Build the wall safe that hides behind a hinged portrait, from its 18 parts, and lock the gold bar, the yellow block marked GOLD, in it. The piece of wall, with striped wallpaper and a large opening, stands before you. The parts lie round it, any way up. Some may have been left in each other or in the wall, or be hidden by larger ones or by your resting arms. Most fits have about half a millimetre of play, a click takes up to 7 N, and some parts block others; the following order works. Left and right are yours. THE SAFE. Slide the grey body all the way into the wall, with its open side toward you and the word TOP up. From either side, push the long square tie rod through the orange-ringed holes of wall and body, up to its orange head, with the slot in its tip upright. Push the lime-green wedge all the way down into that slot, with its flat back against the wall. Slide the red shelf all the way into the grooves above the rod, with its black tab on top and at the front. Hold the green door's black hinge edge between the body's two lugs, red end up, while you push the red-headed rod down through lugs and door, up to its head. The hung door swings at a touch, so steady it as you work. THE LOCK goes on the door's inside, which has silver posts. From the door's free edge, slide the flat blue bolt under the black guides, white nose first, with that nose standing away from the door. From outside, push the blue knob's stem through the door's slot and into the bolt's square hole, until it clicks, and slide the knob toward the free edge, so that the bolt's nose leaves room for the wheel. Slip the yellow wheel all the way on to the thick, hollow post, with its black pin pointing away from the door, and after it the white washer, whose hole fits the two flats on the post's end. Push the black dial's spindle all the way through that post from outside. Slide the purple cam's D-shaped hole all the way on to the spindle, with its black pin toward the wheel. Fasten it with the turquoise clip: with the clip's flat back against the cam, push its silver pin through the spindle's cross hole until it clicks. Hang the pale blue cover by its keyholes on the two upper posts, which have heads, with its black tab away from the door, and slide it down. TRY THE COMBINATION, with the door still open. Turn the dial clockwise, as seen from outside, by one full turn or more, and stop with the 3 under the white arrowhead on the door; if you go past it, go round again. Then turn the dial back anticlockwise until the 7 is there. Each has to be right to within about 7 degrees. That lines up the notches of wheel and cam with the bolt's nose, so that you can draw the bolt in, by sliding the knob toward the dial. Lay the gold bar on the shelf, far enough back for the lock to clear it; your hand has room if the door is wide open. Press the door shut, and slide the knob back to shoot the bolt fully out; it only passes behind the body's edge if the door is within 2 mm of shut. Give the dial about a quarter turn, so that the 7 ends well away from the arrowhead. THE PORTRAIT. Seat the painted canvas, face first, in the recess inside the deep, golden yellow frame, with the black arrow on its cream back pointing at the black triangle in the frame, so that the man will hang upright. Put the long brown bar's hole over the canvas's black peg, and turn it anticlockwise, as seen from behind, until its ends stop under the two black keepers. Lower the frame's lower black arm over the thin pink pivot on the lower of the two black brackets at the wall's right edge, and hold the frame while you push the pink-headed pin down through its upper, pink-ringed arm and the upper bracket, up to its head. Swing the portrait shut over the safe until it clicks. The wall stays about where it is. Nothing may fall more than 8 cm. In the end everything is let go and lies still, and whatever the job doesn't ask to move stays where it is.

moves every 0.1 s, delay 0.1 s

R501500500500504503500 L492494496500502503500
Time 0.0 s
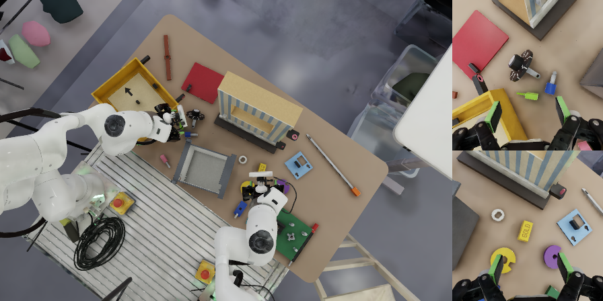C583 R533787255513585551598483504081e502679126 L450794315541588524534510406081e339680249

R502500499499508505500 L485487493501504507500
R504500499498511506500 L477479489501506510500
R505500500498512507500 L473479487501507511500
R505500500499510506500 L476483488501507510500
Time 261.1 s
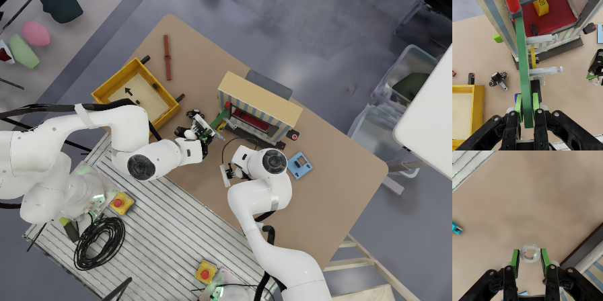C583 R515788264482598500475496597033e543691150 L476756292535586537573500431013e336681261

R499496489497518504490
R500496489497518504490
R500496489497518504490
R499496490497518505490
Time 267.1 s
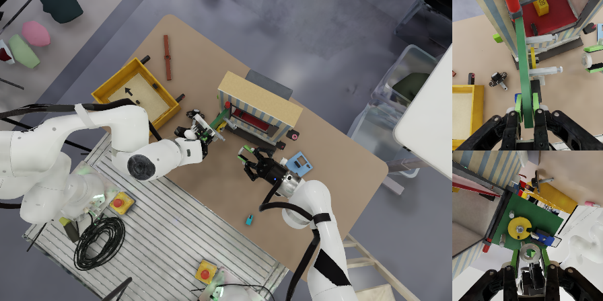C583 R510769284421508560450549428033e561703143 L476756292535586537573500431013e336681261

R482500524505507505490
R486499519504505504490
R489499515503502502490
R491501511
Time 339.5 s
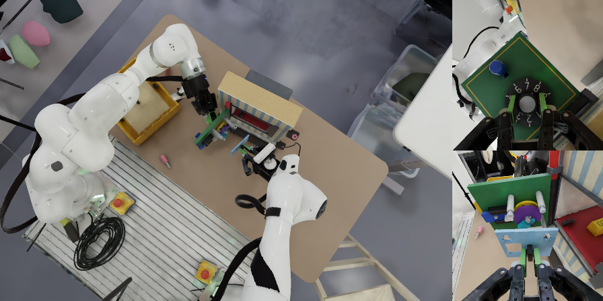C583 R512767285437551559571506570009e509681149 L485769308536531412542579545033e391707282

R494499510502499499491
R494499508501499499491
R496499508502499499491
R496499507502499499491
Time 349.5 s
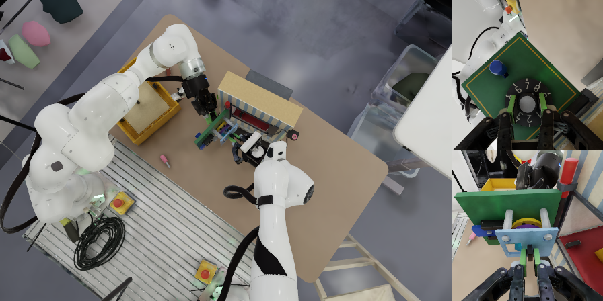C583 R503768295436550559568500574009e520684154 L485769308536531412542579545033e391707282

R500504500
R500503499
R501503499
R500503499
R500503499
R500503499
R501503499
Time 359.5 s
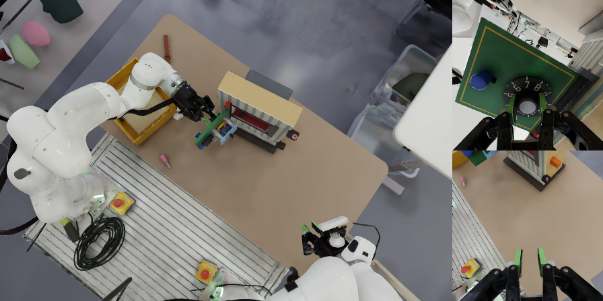C583 R563742219473586544594514531023e472687139 L487768308573501432559549564033e380696278

L500500499536500467490
L500500499536500467490
L500500499535500467490
L500500499535500467490
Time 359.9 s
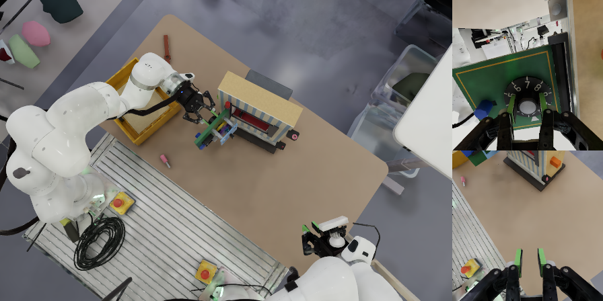C583 R563742219473586544594514531023e472687139 L487768308573501432566476571033e379696278

L500500499535500467490
L500500499535500467490
L500500499536500467490
L500500499536500467490
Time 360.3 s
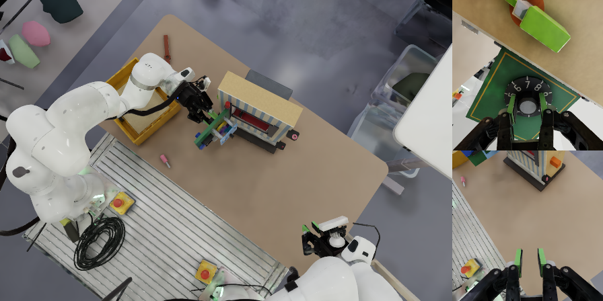C583 R563742219473586544594514531023e472687139 L487768308573500432538416540033e379696278

L500500499535500467490
L500500499535500467490
L500500499535500467490
L500500499535500467490
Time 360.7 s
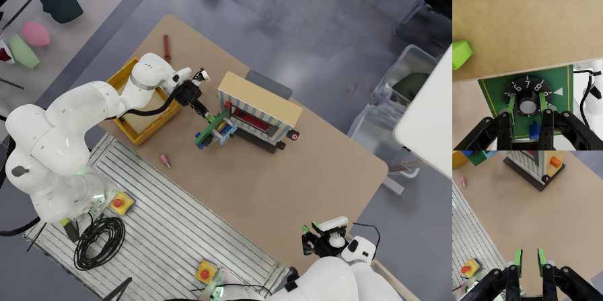C583 R563742219473586544594514531023e472687139 L487768308573500432489401487033e379696279

L500500499536500467490
L500501499536500467490
L500501499535500467490
L500501499535500467490
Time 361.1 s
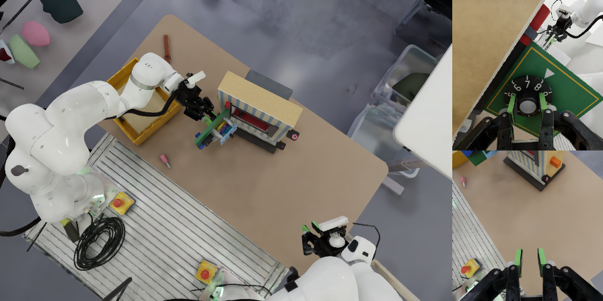C583 R563742219473586544594514531023e472687139 L487768308573500432446440442033e379696279

L500501499535500467490
L500501499536500467490
L500501499536500467490
L501501499525500477490
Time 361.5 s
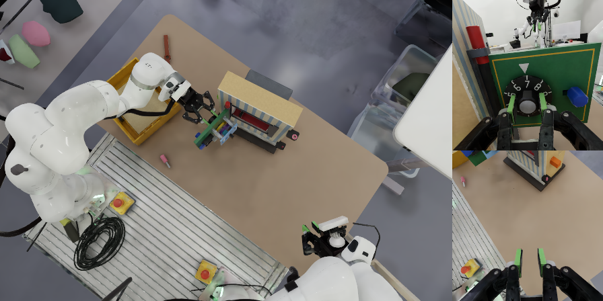C583 R563742219473586544594514531023e472687139 L486768308573500432432511427033e378696280

L501501499515500487490
L501501499507500494514
L500501499502499499510
L500501499500499500510
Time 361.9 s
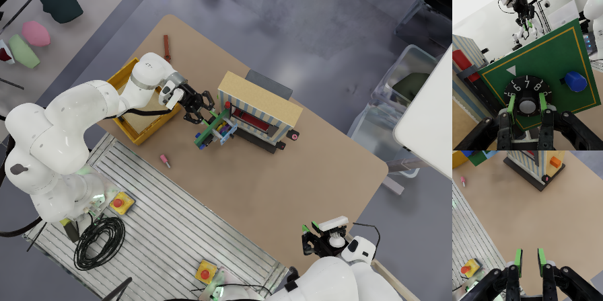C583 R563742219473586544594514531023e472687139 L487768308573500432436537432036e378696280

L500500498500500500505
L500500497
L499500498
L499501498
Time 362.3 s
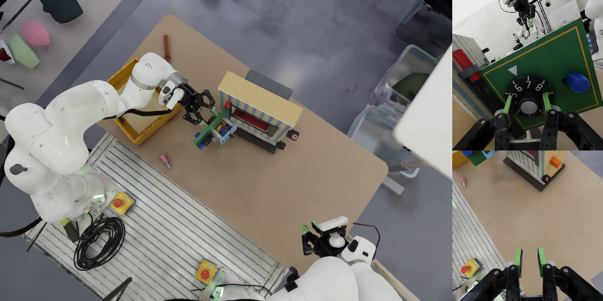C583 R563742219473586544594514531023e472687139 L487768309573500432437537432043e378696280

hold
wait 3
L500500500492500508500
L500500500483500516500
L501499501472500526500
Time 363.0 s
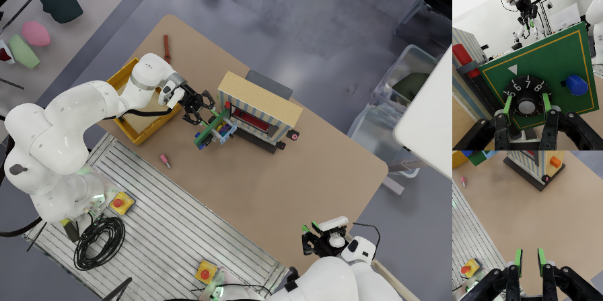C583 R563742219473586544594514531023e472687139 L487769308573501432434525429043e378696280

L501500501464500533500
L501499501462500536500
L501500501464500535500
L501499501478500521500
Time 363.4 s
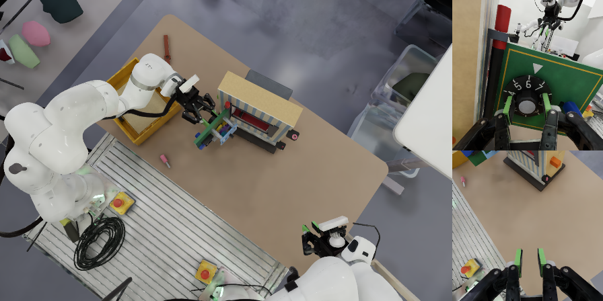C583 R563742219473586544594514531023e472687139 L486769308573500432439455435043e378696280

L500499501478499521500
L500500501466499532500
L501499501462500536500
L501498501463500534500
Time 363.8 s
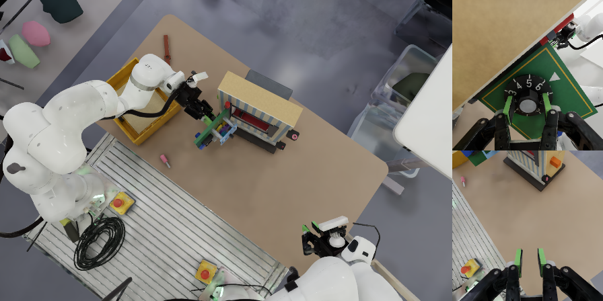C583 R563742219473586544594514531023e472687139 L486769308573500432468412465043e377696280

L501500502478500521500
L501500502477500521500
L501500501466500532500
L501500501473500525500
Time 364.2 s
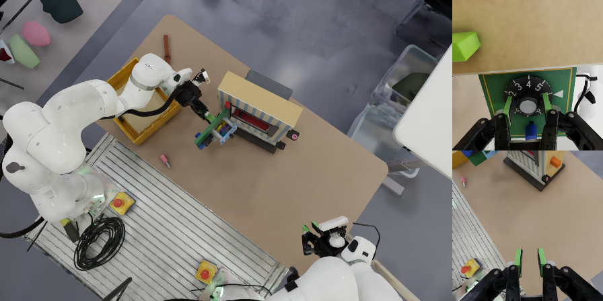C583 R563742219473586544594514531023e472687139 L486768308573500432508401508043e377696280

L501499501484500516500
L500500501492500508460
L500499501499500502460
L500500501500500500460
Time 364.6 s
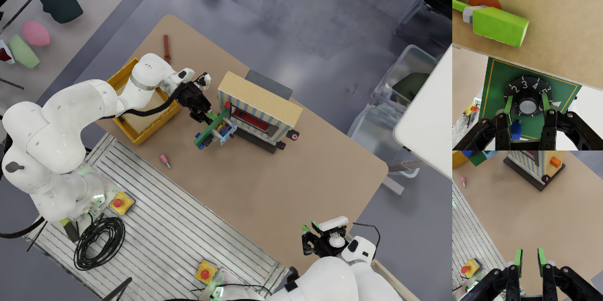C583 R563742219473586544594514531023e472687139 L486768308573500432528408529037e376696281

L501500500500500500467
L501500500500500500467
L501500500500500500467
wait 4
L500500501507500493490
L500500501515500486490
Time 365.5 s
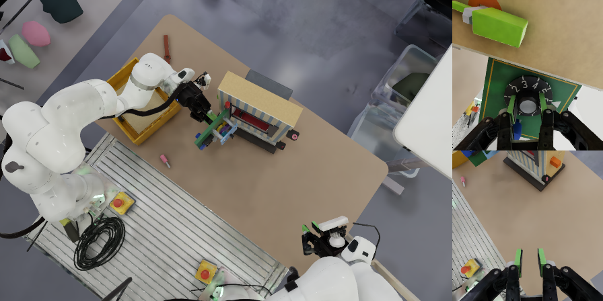C583 R563742219473586544594514531023e472687139 L487768308573501432526407527033e376696281

L500500501525500476490
L500500501532500469490
L500500501534500468490
L500500501534500468490
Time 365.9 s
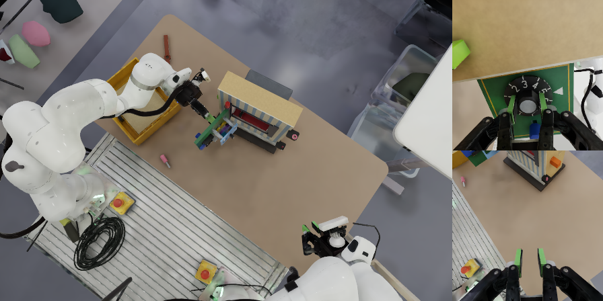C583 R563742219473586544594514531023e472687139 L487768308573501431488402487033e376696281

L500500501534500468490
L500500501534500468490
L500500501534500468490
L500499500534500468490
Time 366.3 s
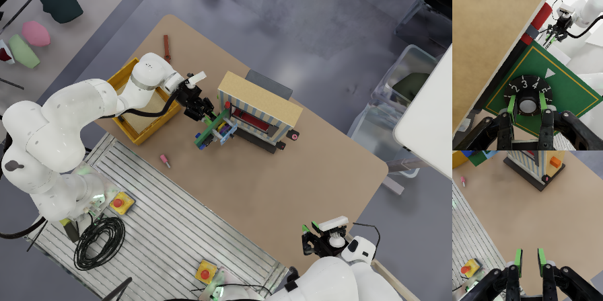C583 R563742219473586544594514531023e472687139 L487769308573501431446438442033e376696281

L500499500534500468490
L500499500534500468490
L500499500524500477490
L499499500514500486490
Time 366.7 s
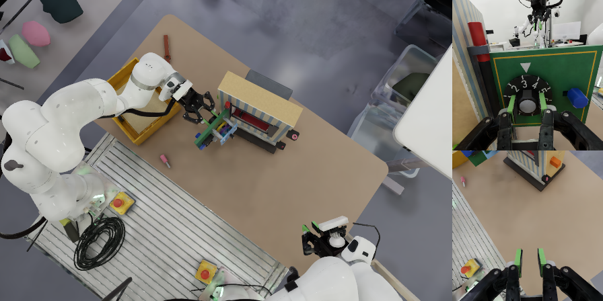C583 R563742219473586544594514531023e472687139 L487769308573501432432502427033e376696281

L500499500506500493490
hold
hold
hold
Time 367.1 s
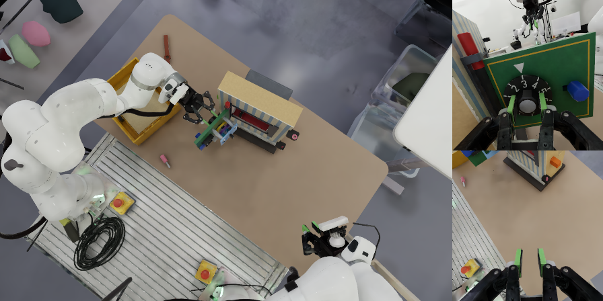C583 R563742219473586544594514531023e472687139 L487769308573501432432514428033e376696282

hold
L500499500492500507490
L500499500484500514490
L500499500475500524490
L500499500467499531490
L500499500466499533490
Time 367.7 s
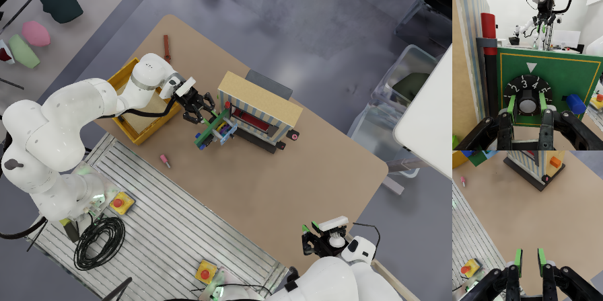C583 R563742219473586544594514531023e472687139 L487769308573500432434472430033e376696282

L500499500466499533490
L500499501465500532490
L500499501465500532490
L500499501465500532490
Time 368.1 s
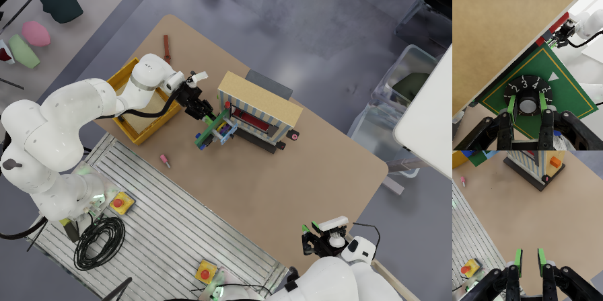C583 R563742219473586544594514531023e472687139 L487769308573500432464415462033e375696282

L500499501466500533490
L500500501466500533490
L500500501466500533490
L500500501466500533490
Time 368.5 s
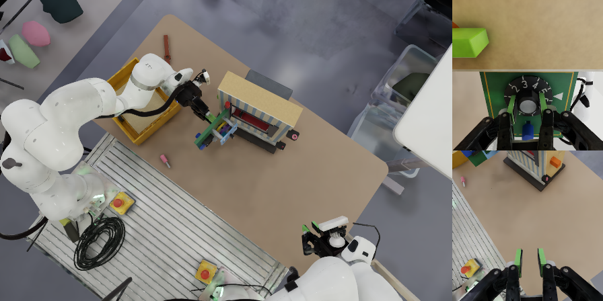C583 R563742219473586544594514531023e472687139 L487768308573500432513402514033e375696282

L500500501466500533490
L500500501476500524490
L500500501486499514490
L500500501494499507490
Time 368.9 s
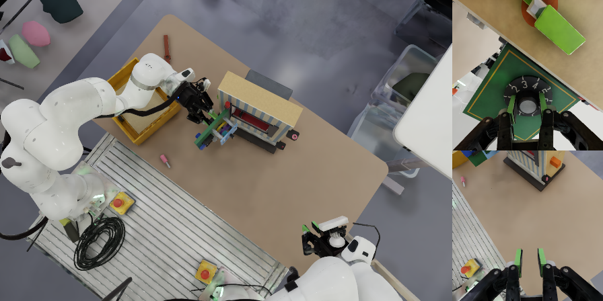C583 R563742219473586544594514531023e472687139 L487768308573500432548429551033e375696283

hold
hold
hold
L500500501500500500514
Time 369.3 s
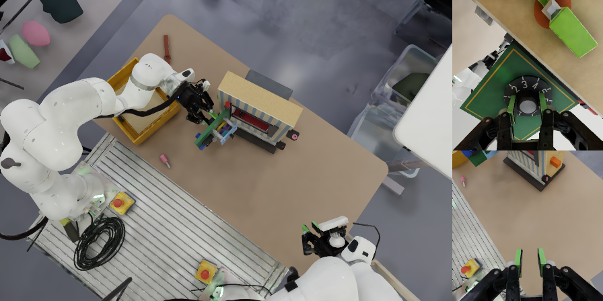C583 R563742219473586544594514531023e472687139 L487768308573500432550433554033e374696282

L500500501500500500514
L500500501500500500514
L500501500500500500508
L499502499
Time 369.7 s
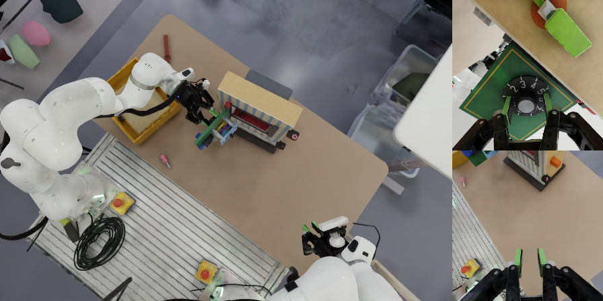C583 R563742219473586544594514531023e472687139 L487768308573500432550432554047e374696282

hold
hold
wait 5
L496500503
L492500507
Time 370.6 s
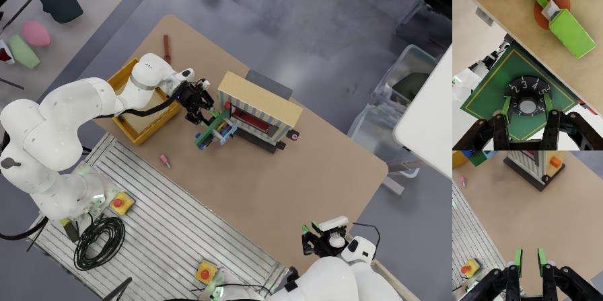C583 R563742219473586544594514531023e472687139 L486768308573500432550432554047e374696283

L485500514
L480500518
L478494509502498501500
L478489498505495503500
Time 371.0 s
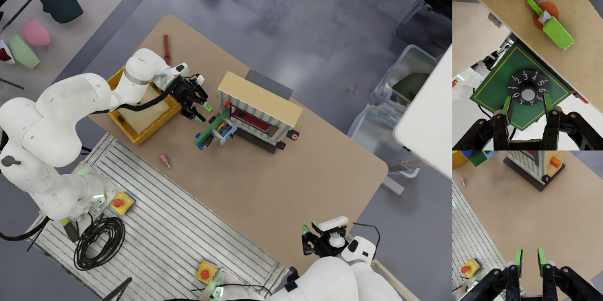C583 R563742219473586544594514531023e472687139 L480768314574500432550432554047e371695283

L477487482506493504500
L476491478505493503500
L478497480504495502500
L487499488503497502500
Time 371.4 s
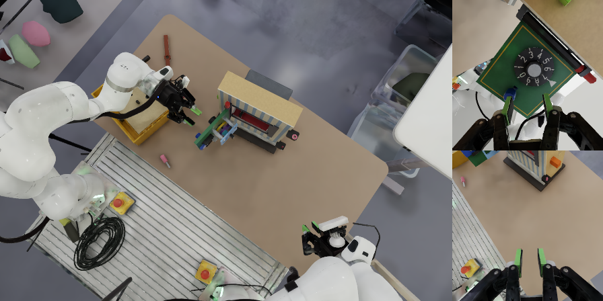C583 R563742219473586544594514531023e472687139 L470764308579508439548430553047e360687273

L495501489503497502490
L500505488503496502490
L500506486503495502493
L499503489502496501500
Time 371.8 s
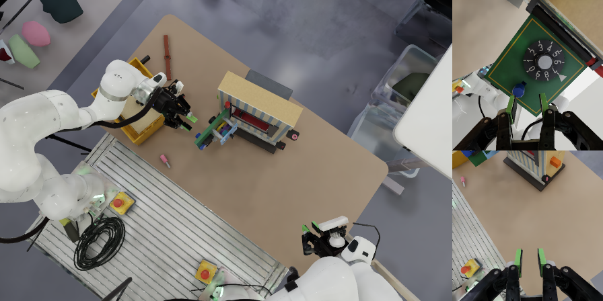C583 R563742219473586544594514531023e472687139 L468765303581513443548429552036e354684267

L499503492501497501500
L500503494501498501500
L501502493502498501500
L501501493502497501500
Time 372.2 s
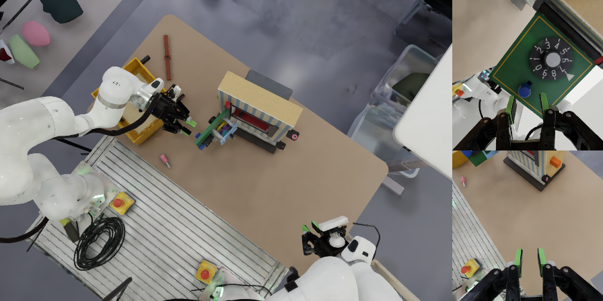C583 R563742219473586544594514531023e472687139 L467767300583515446547429552037e351682264

L500503493502497501500
L500502495
hold
hold
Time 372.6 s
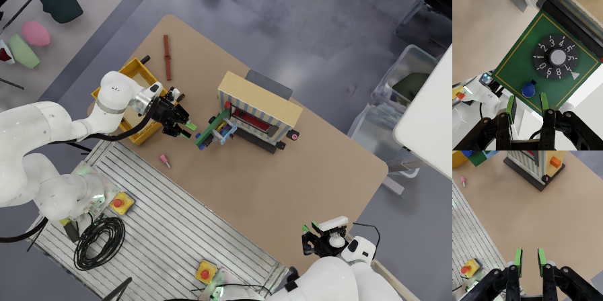C583 R563742219473586544594514531023e472687139 L467767298584517448547428552037e348682262

hold
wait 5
L505501497
L509502495
L511503495
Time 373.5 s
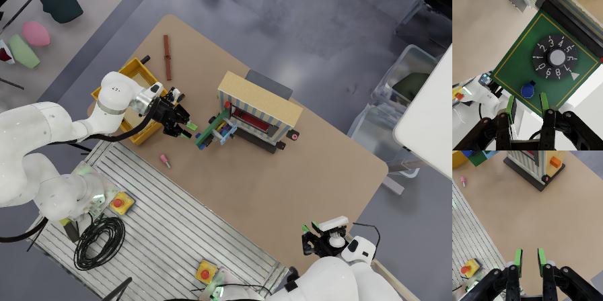C583 R563742219473586544594514531023e472687139 L468767297584517449547428552037e349682262

L508503497
L505502499
L505501498
L507502497
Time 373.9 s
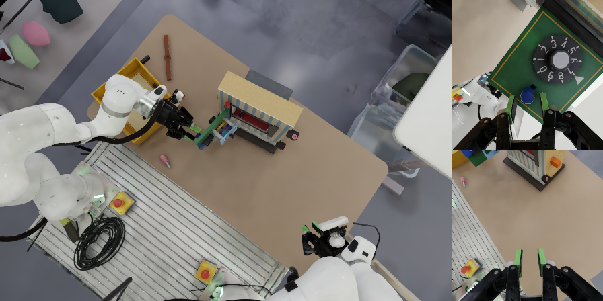C583 R563742219473586544594514531023e472687139 L471768295584517449547428552037e350682262

L508502497
L506502498
L503501500500500500463
L501501501500500500463
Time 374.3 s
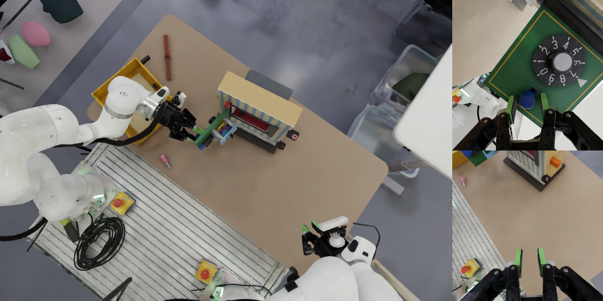C583 R563742219473586544594514531023e472687139 L473768294584518449547428552036e351682262

L501501501500500500466
L501501501500500499474
L501501501500500499478
L500501500500500500478
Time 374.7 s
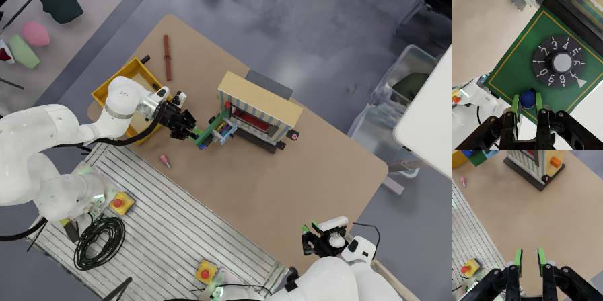C583 R563742219473586544594514531023e472687139 L474768294584517449546428552022e351682262

L499500501500500500478
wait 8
L502500501
L503500502
L504500504
L505500505
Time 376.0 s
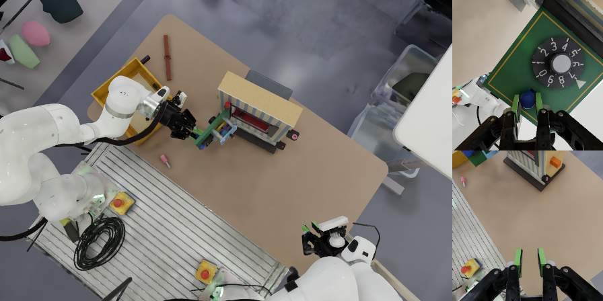C583 R563742219473586544594514531023e472687139 L474768295584517449546428552022e352682263

L505500505
L504500504
L504500504
L504500504
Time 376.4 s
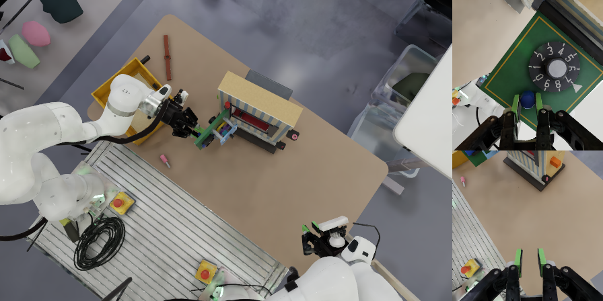C583 R563742219473586544594514531023e472687139 L475768296584517449546428552022e353683264

L502500502
L501500501
hold
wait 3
L500500501500499500514
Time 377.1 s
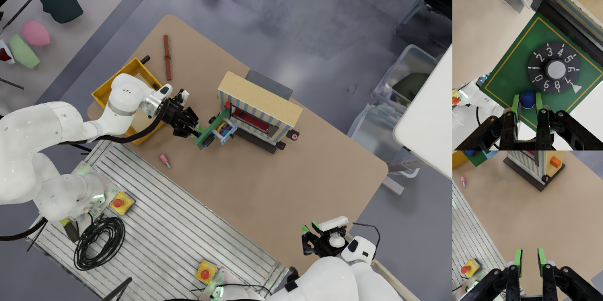C583 R563742219473586544594514531023e472687139 L476768296584517448546428552022e354683264

L500500501500500500514
L501500501500500500514
L501500500500500500508
hold
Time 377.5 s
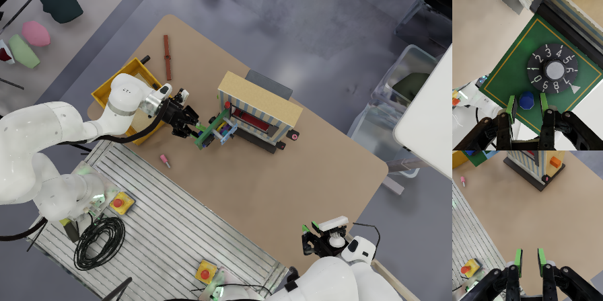C583 R563742219473586544594514531023e472687139 L476768297584517449546428552036e353683264

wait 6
L495499502
L491498505
L481496511
L475494514
L482495509504503501500
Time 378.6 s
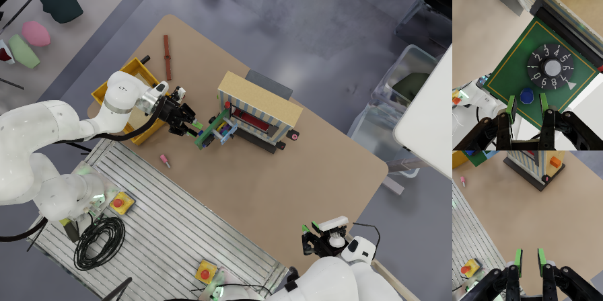C583 R563742219473586544594514531023e472687139 L471768300585517449546428552036e352682264

L493497501508506502500
L500497498513508503500
L498498500516509503500
L496495500517509503464
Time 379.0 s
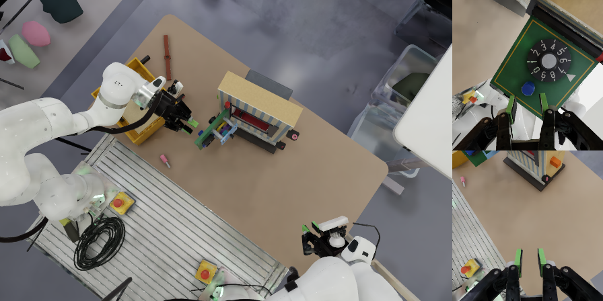C583 R563742219473586544594514531023e472687139 L468766301579527445551423537036e350682262

L497495499517509503464
L498494498517509503467
L498493498517509503476
L498493499517509503484
